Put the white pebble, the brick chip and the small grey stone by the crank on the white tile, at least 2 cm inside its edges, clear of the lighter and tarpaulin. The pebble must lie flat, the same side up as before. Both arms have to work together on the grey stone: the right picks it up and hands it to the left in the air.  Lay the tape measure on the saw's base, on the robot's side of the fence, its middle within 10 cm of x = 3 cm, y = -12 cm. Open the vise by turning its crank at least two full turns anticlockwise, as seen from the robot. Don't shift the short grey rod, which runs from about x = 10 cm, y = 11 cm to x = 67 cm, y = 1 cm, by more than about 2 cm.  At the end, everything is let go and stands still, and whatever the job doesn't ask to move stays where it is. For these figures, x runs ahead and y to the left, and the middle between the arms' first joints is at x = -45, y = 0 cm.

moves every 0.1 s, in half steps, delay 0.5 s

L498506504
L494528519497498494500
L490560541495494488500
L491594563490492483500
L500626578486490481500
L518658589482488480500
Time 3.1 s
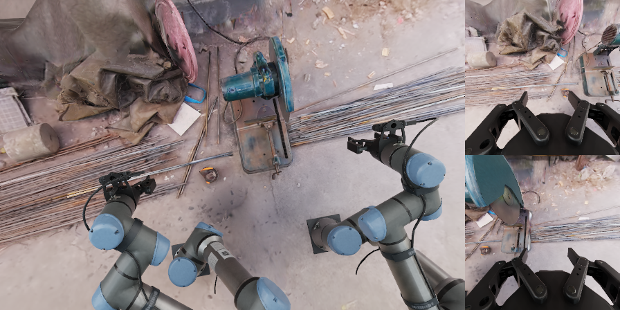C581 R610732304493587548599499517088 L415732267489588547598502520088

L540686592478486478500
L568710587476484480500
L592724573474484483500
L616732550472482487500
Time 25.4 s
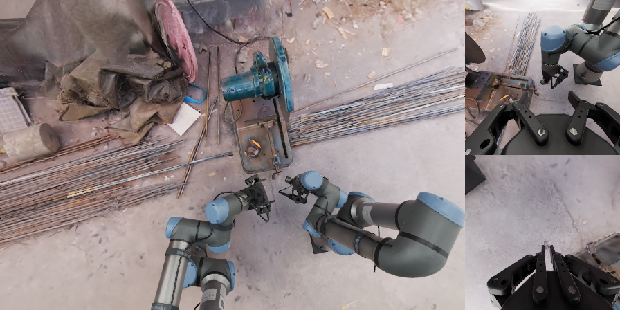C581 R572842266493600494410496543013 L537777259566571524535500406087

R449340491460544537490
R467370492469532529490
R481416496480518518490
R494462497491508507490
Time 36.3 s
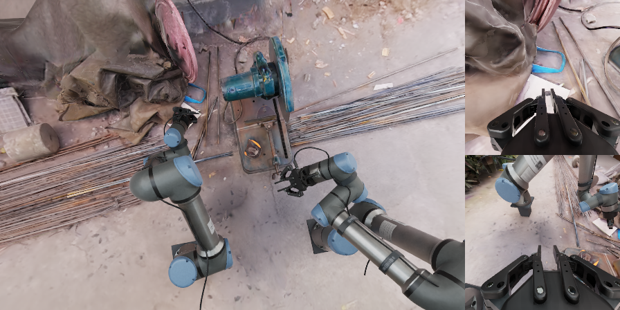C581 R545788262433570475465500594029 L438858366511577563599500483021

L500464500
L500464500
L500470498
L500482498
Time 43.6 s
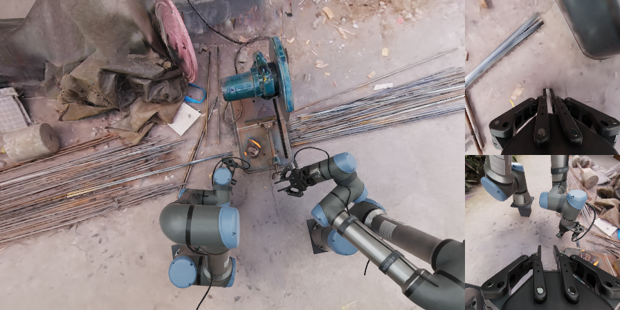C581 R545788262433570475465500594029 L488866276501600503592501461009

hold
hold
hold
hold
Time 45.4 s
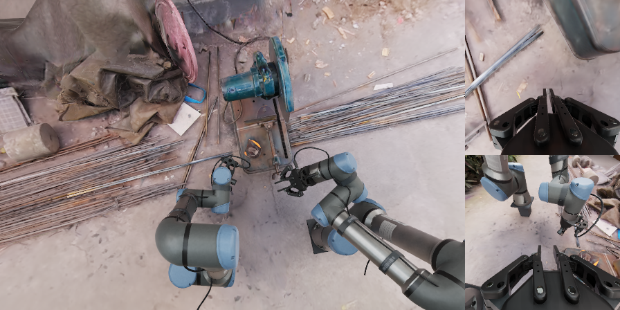C581 R545788262433570475465500594029 L487856275501600503592501461009

L498500504
L495500513500504500491
L491500525500510502491
L484502538500518502491
L479502551500522502491
L473504563500526500491
L468504572500530500491
L460504581500534502491
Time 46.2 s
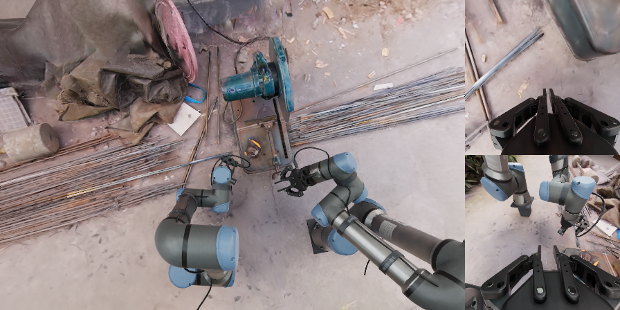C581 R545788262433570475465500594029 L487856277501600503591501459009

L455502585500538502491
L449502590500540502491
L442502593500542502491
L438504595500544504491
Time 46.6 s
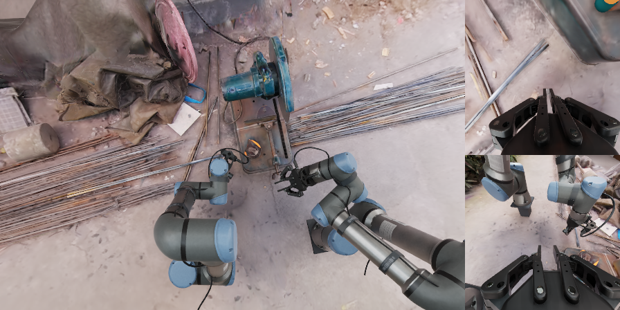C581 R545788262433570475465500594029 L482856288500600503584502445009

L432504596500546504491
L428504594500546502491
L421502591500546502491
L419502587500546502491
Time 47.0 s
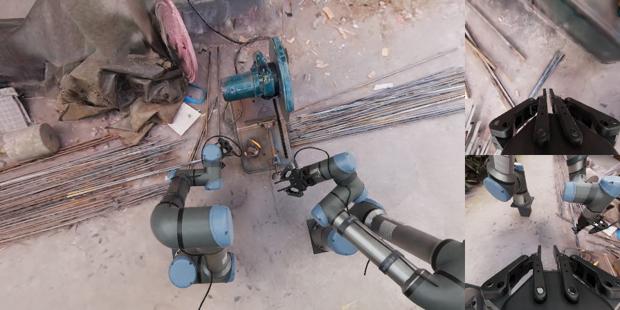C581 R545788262433570475465500594029 L473856304500600504567503426009

L418502583500546504491
L418504579498544504491
L419504571498542504491
L421504565498538502491
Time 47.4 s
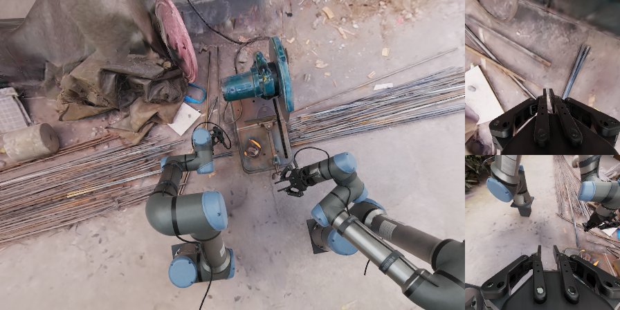C581 R545788262433570475465500594029 L460856322499600504543504410009

L426502556500536502491
L431502552500534502491
L438502543500530502491
L446504536498524502491
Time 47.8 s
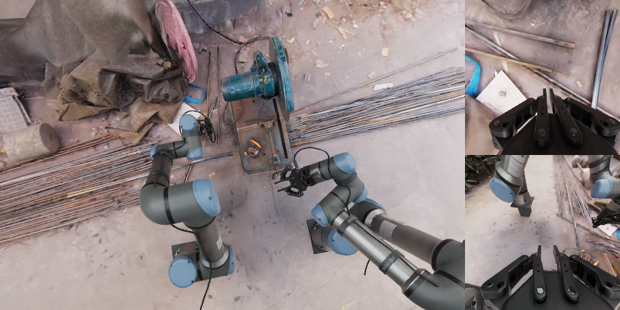C581 R545788262433570475465500594029 L446856336498600504516505401009

L455504527498520500491
L466504520500516500491
L479502510500510500491
L492502505
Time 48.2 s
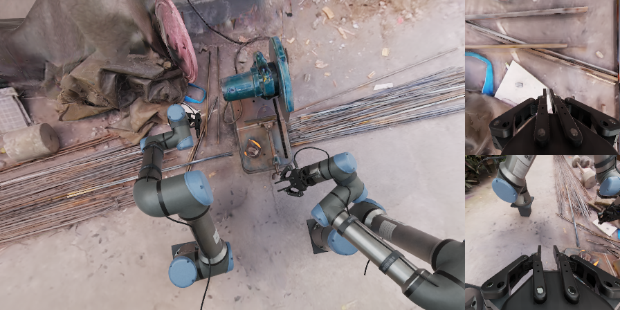C581 R545788262433570475465500594029 L433856346498600505494505400009

hold
hold
hold
hold
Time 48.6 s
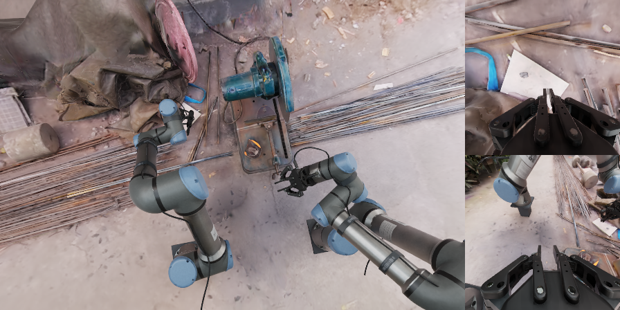C581 R545788262433570475465500594029 L426856350498600505483504402009

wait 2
L500512500
L500520500
L500526500
L500516500
L500514500
L500512500
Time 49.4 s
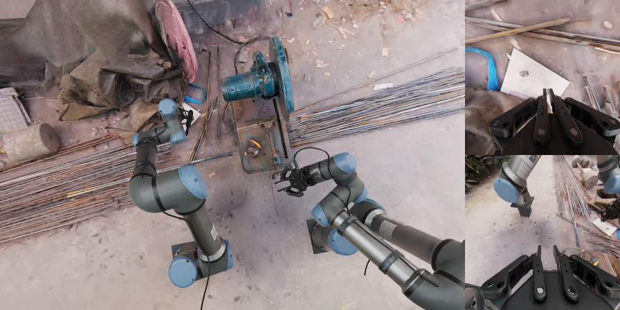C581 R545788262433570475465500594029 L426857350498600504483504402009

L500510500
hold
L500500500500500500514
L500500500500500500510
